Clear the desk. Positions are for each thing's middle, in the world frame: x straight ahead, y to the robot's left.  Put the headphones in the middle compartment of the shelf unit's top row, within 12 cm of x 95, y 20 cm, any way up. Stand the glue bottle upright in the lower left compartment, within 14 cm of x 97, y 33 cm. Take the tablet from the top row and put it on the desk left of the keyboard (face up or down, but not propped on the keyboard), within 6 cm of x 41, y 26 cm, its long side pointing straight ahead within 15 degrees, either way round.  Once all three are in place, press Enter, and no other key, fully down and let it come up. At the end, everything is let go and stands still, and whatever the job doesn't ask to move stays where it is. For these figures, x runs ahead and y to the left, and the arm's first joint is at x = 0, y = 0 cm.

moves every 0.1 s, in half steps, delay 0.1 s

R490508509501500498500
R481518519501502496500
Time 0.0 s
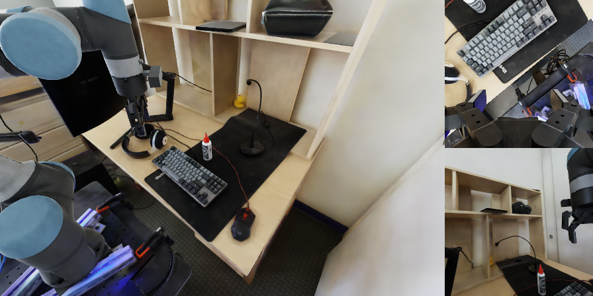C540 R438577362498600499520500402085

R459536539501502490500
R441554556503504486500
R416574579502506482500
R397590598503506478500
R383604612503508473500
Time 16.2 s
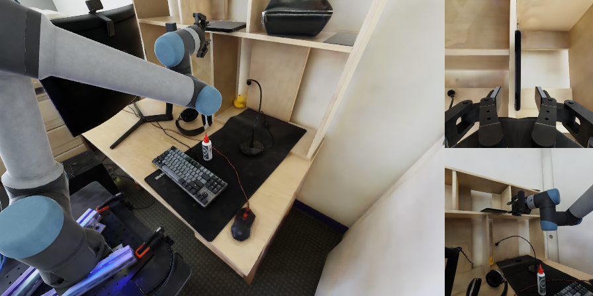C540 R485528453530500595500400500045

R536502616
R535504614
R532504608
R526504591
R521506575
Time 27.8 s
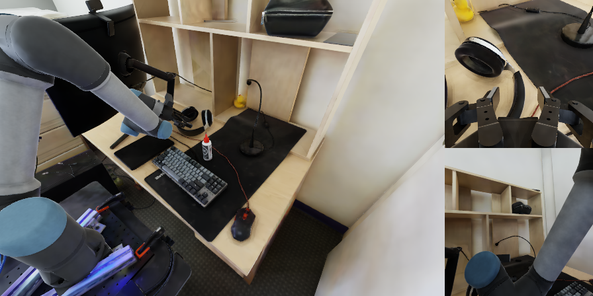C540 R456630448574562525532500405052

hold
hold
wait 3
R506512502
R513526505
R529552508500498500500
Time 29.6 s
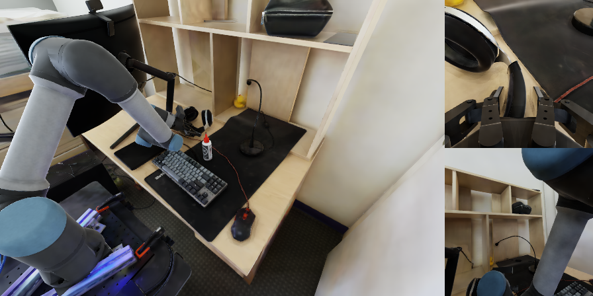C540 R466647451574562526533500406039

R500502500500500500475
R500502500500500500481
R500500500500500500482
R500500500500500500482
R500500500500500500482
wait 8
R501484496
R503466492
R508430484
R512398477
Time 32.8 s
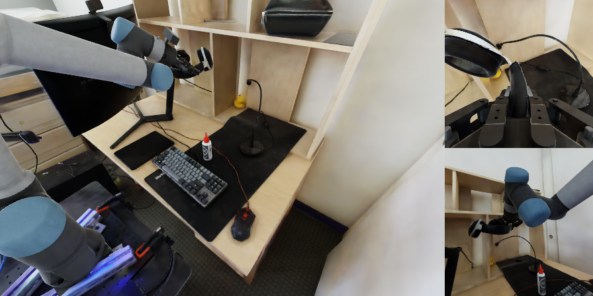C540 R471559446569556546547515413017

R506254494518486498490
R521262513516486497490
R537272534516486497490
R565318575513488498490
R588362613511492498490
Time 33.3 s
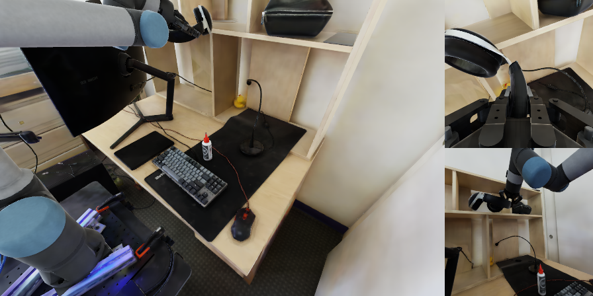C540 R473528447566552555553521418017

R609418643507494498490
R622460662
R627490673
R628506675
R616514660
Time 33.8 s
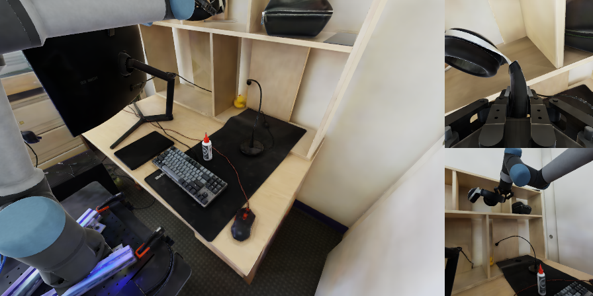C540 R490513469564549559556524421017

R604518646
R586524618496500499490
R570530598492500499490
R550542570482500498490
R532552547473500497490
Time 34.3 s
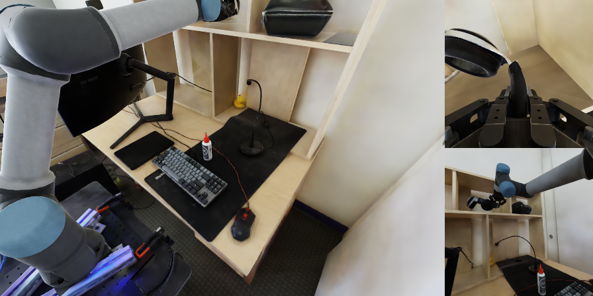C540 R506516490564550559556523420017

R519550530472500497490
R511546518472500497490
R502530511480500497528
R500520506485500499528
R499512504492500499528
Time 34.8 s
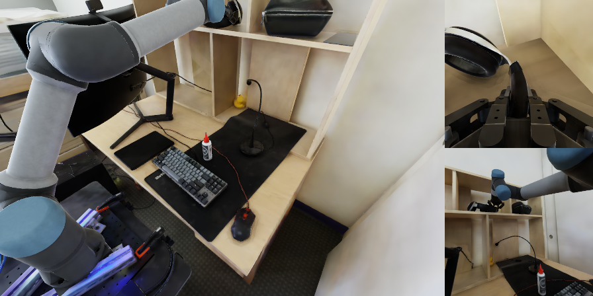C540 R509523494565556552556512418017

R499508504496500501528
R497506501498500499520
R497502501498500499506
hold
hold
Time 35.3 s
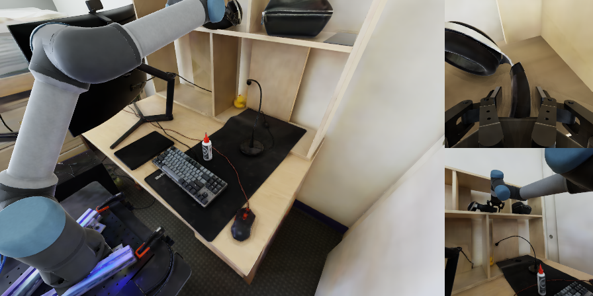C540 R510524495565557550556509418045

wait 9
R493484496
R487470489
R467444472
R452420456
R423422416
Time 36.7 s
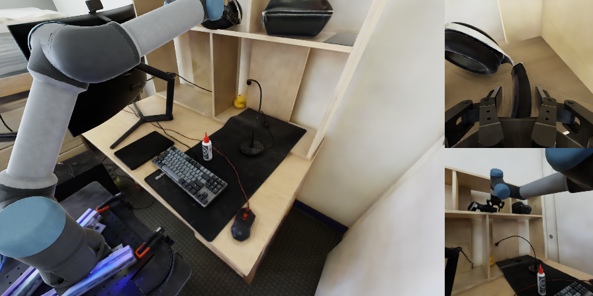C540 R508522494565558550556509418045

R399434383
R386470351500498500500
R380500332501496498500
R396550329501490496507
R412592330501486496507
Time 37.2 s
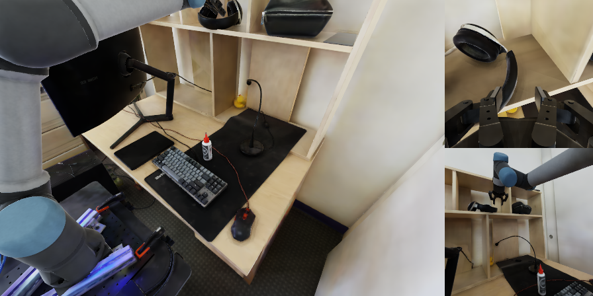C540 R494515477564558550557509418045

R429626336502482494513
R442648343502480494513
R449660347500480494512
R452666350500480494511
R456668352501480492511
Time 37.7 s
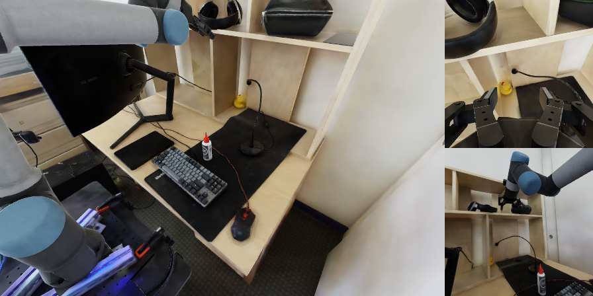C540 R484534453561556556564508424058

R456668352501478492511
R458668352501478492512
R458668352501478492511
R457670354500478494511
R457672354500478494510
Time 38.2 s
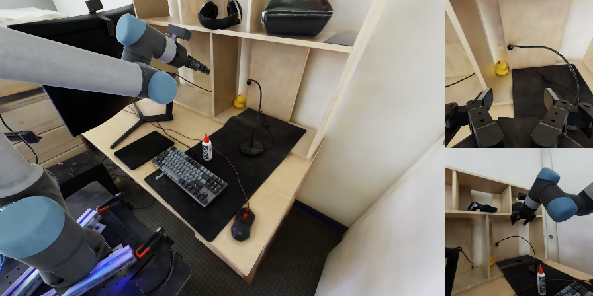C540 R478560432556554563572505431071

R460674357500480494509
R461676360500480494508
R468678366500480494507
R470682371502482494506
R478686380502482494500
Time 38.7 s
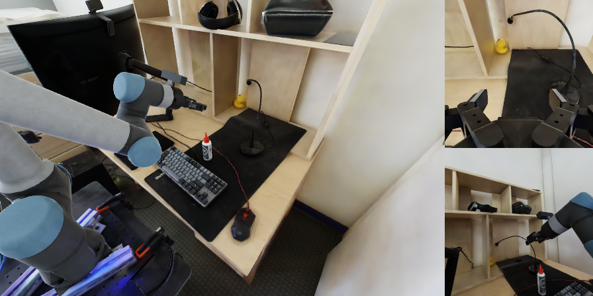C540 R473586411550552569580503440082

R484688387502484494500
R490674401500486494500
R492658413499488496500
R494624432499490496500
R495598447501492498500
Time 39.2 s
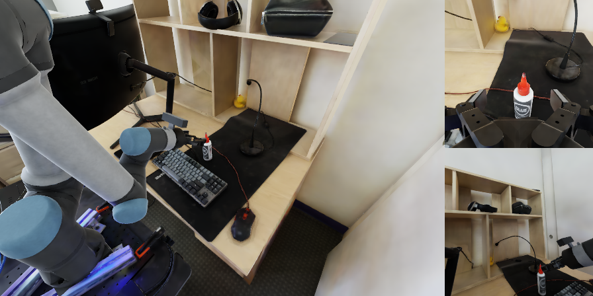C540 R472614395546551573584501446085

R495564466
R496538480
R498520489
R498510493
R498504495
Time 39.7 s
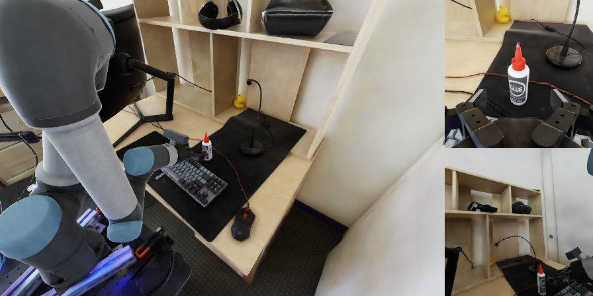C540 R472623390544550574586500449085

R497502497
hold
hold
hold
hold
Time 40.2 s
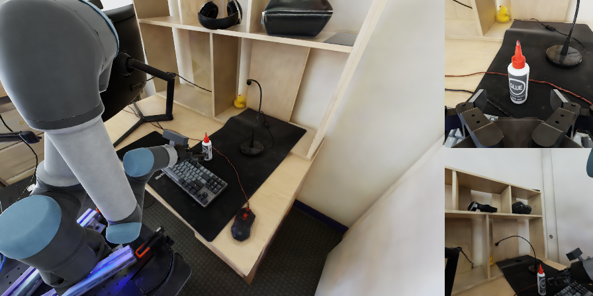C540 R471624390544550575586500449085

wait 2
R508506513
R515514524
R530532548
R542546569
R549554580500500500490
R550558587500500500490
R544550576500500500486
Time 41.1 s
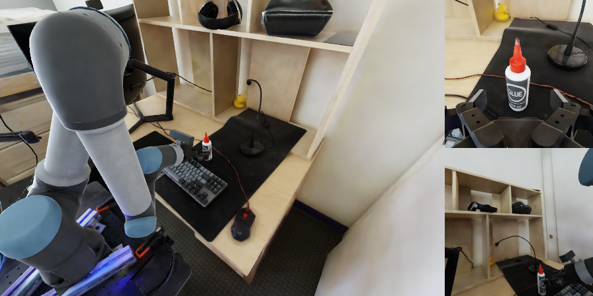C540 R476629397544550574586500449085

R536544567500500500486
R524530546500500500460
R515520531500500500460
R509512518500500500460
R505506510500500500460
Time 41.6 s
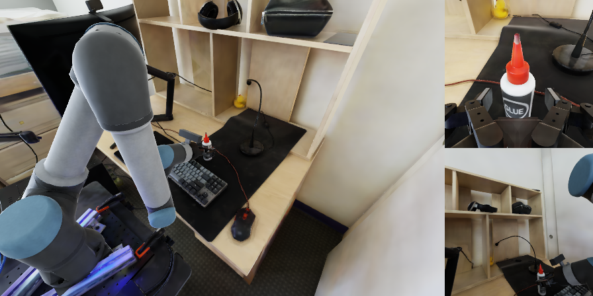C540 R481634405544550574586500449071

R502504505500500500460
R501502503500500500460
R499502502500500500462
R499502502500500500462
R500502500500500500462
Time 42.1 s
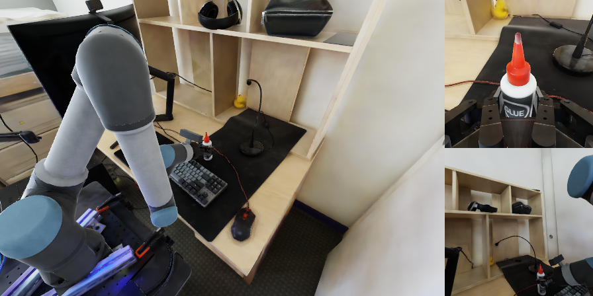C540 R481635406544550574586500449038

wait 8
R497486503
R494470506
R485440525
R477414541
R466422588500498500490
R457436631500494500490
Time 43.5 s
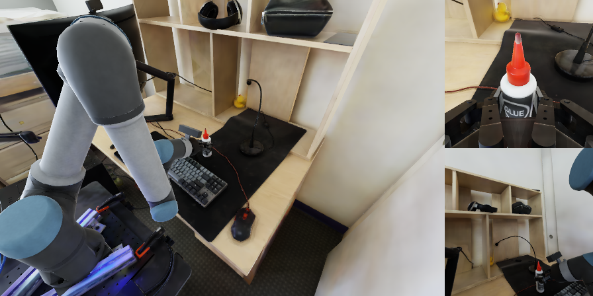C540 R480631408544550574586500449038

R451460667500492500490
R446476693500490500490
R444488705501490498490
R444494713501490498490
R443500715501490498490
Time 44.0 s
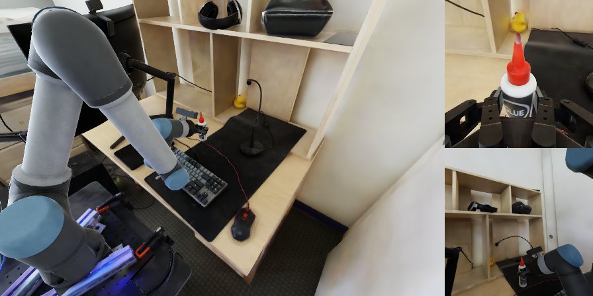C540 R473624433541551576588500452038

R442502717500490500490
R443504715500490500490
R445504716500490500490
R457506711500492500490
R469506707500492500490
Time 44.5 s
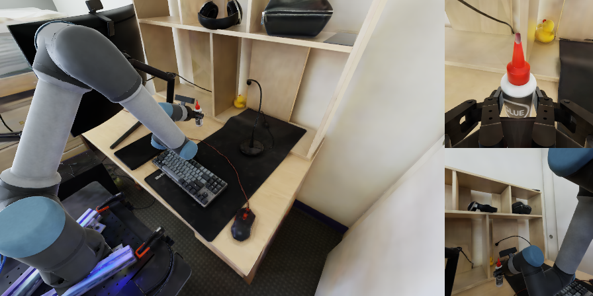C540 R465625466537551578590500457038

R491508698
R509510689
R528510677
R540512668
R543512646
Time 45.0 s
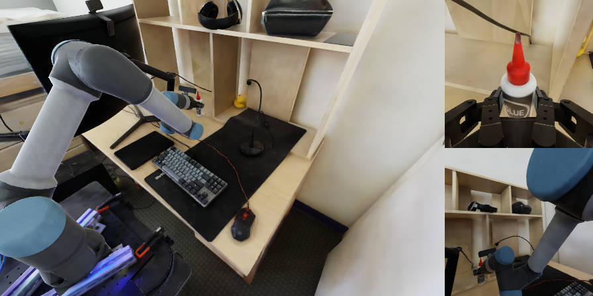C540 R464627496535551579591500460038

R544514625
R535520595
R529526569
R519524543
R512518525
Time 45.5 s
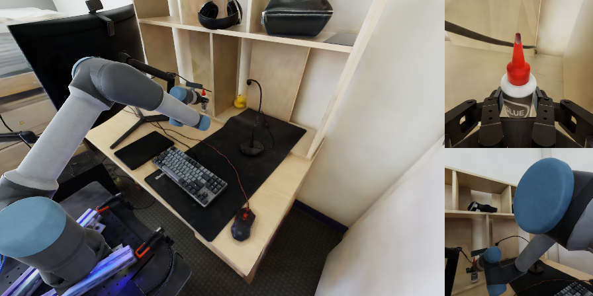C540 R470629513535551579592500460038

R506512513500500500516
R504506506500500500516
R502502501500500500516
R502500501500500500516
R502500501500500500514
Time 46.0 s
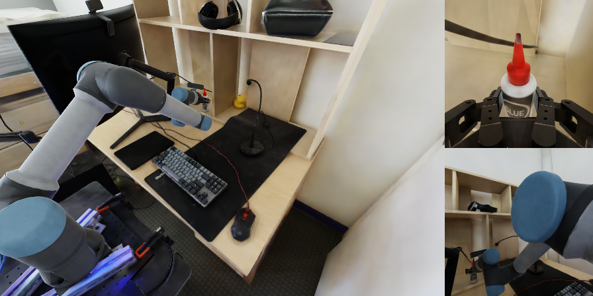C540 R471631516535551579592500460047

R502500501
R501500498
R501500498
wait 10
R494492485
R487488470
R473478438
R459470410
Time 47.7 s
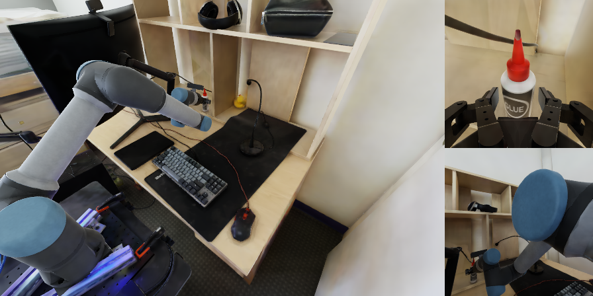C540 R470631514535551579592500460054

R447460376499500502500
R439454352497500503500
R443450328483504511500
R449450309473506518500
R463452295456508529500
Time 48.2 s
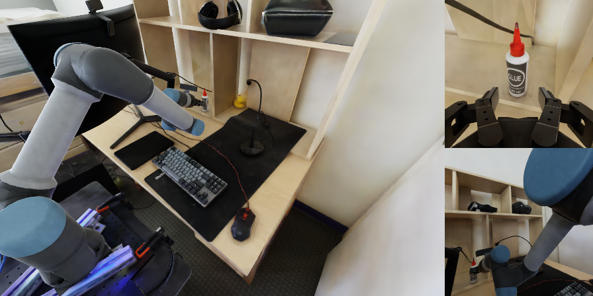C540 R463626496534553577591501459054

R474456282443510537500
R485466273434512543495
R491474267429512545495
R501484263427512547488
R506492261427512547488
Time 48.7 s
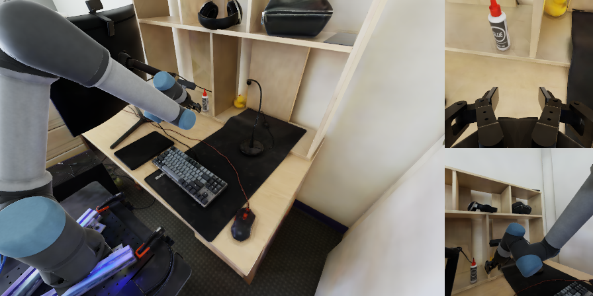C540 R460619463525579556588505454052

R514500262429512547484
R519506261429512547485
R524510263429512545482
R526512264429512545483
R528510264429512545481
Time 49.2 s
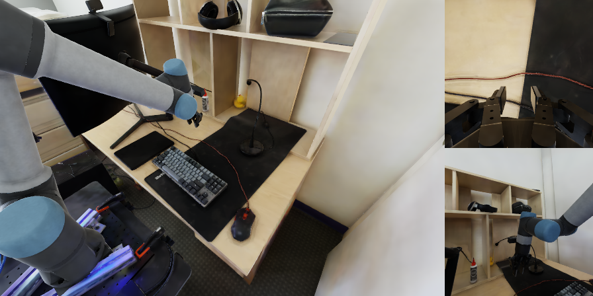C540 R463620428506597521584507446034

R530510265431512546482
R532508266431512546481
R531508268431512546482
R531518274434512543484
R532532278437512542485
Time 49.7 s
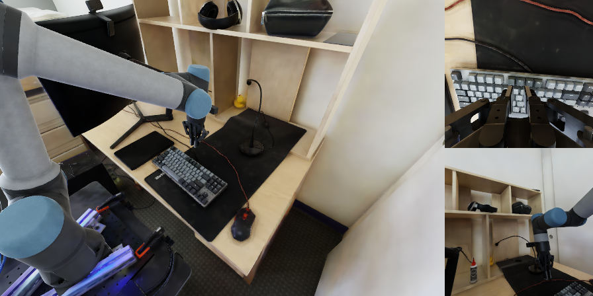C540 R468622392483597486578505438012

R528554309448510535492
R524574339459506528493
R518574379470504519500
R512568411478502514500
R505550442487502508500
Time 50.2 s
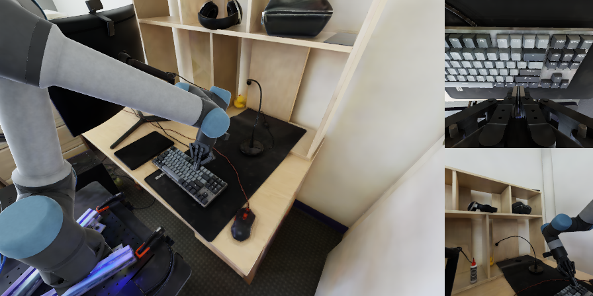C540 R472630365466587463575501434002

R503532467492500506499
R500520481
R499512491
R499508496
R499506497
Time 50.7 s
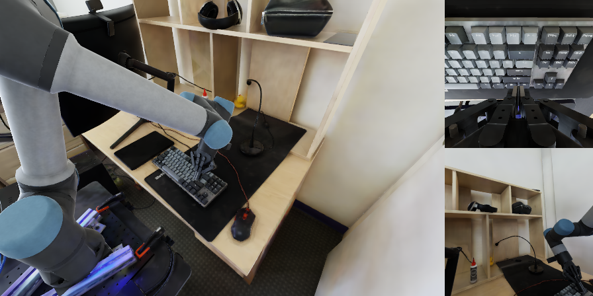C540 R473635360464584460574500433002

R499504497
hold
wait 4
R503514503
R506530506
R506536506
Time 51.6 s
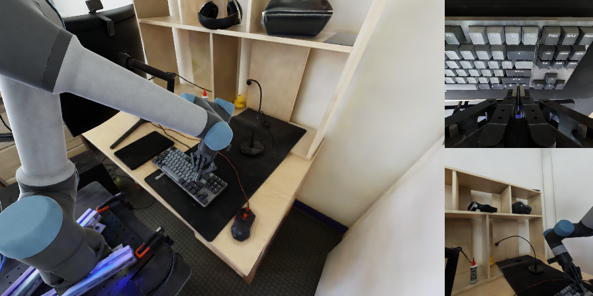C540 R473636359463584459575500433002

R504540506
R502534505
R501526504
R499518502
R499510502
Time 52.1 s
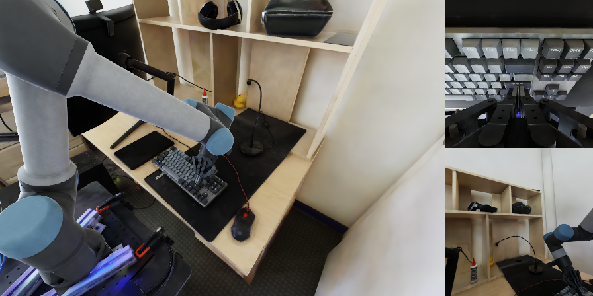C540 R474641360463584459575500433002

R499506502
R499504502
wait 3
R499488502
R499474502
R499444504500500500514
R501418504500500500511
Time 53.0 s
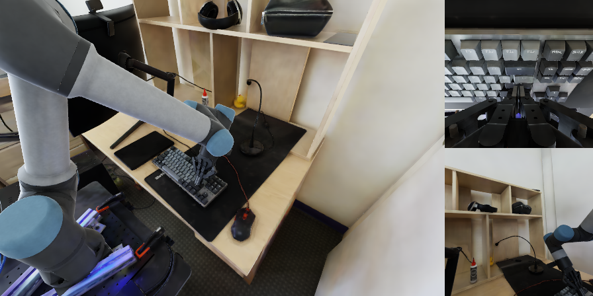C540 R473641360463583459575500433002

R505386510501500498540
R508362513501500498540
R510358514501500498540
R510362514501500498540
R509384511501500498540
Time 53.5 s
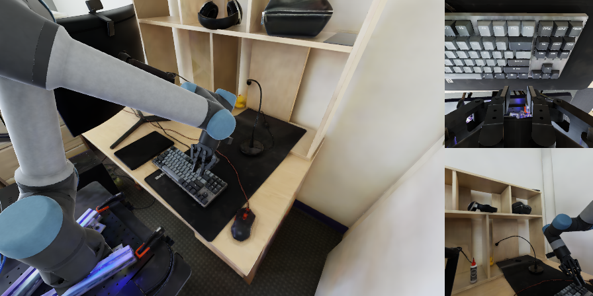C540 R474628361463583459575500433025

R507406511503500499540
R504434508503500499534
R502456505503500499533
R501472504501500498522
R501482503501500498509
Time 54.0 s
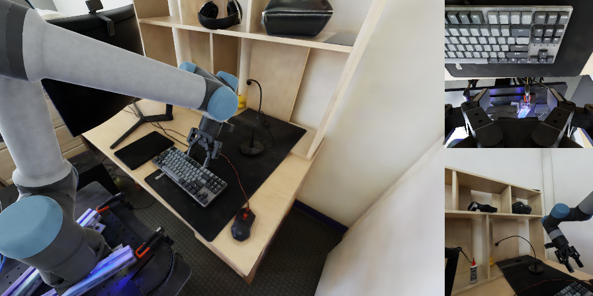C540 R475614362463583459575500433080

R501488503
R501490503
R501494503
hold
hold
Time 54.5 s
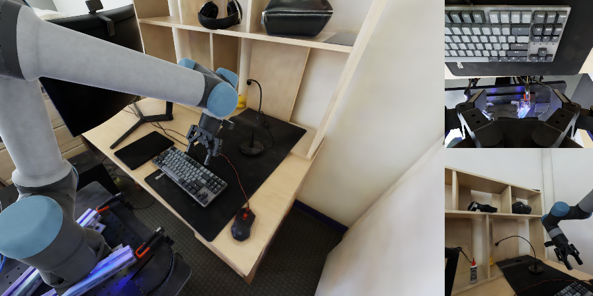C540 R475612362463584459575500433085

hold
hold
hold
hold
hold
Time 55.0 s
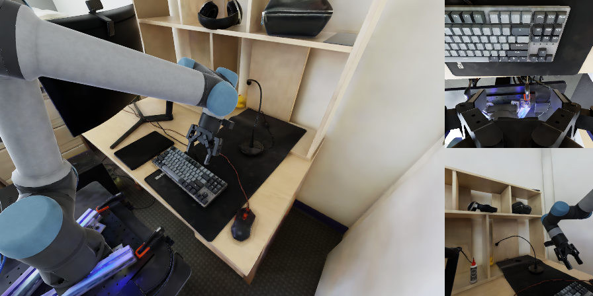C540 R475611362464584459575500433085

hold
hold
hold
hold
hold
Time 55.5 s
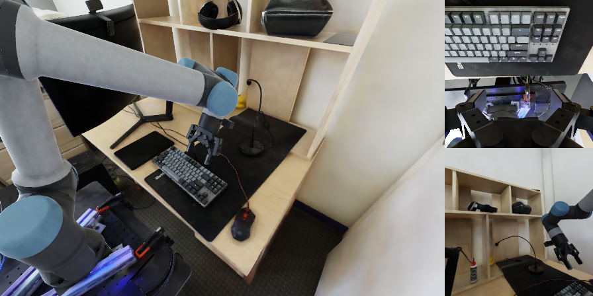C540 R475611362464584459575500433085

hold
hold
hold
hold
hold
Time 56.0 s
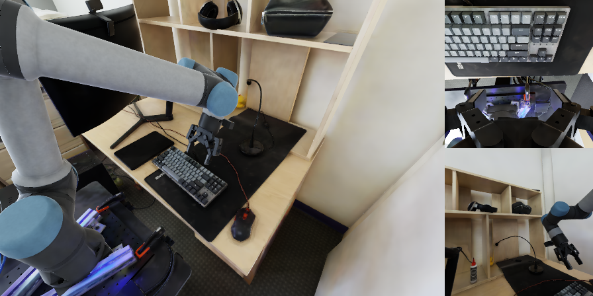C540 R475612362464584459575500433085

done
